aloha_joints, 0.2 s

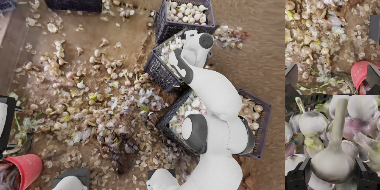R joints -13 48 2 -80 -2 153 -64, 810 -425 277, 40 -8 -91, 11 -98 14, 50. L joints 1 -39 0 -128 1 87 46, 325 266 630, -3 2 -100, -100 1 3, 85. Camera 307 -27 1067, 24 -14 -96, -4 -99 14
[0.012, -0.688, 0.003, -2.241, 0.016, 1.520, 0.801, 1.00, -0.227, 0.845, 0.034, -1.403, -0.043, 2.672, -1.109, 0.59]

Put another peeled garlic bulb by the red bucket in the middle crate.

[0.012, -0.688, 0.003, -2.241, 0.016, 1.520, 0.801, 1.00, -0.220, 0.907, 0.027, -1.339, -0.048, 2.697, -1.103, 0.12]
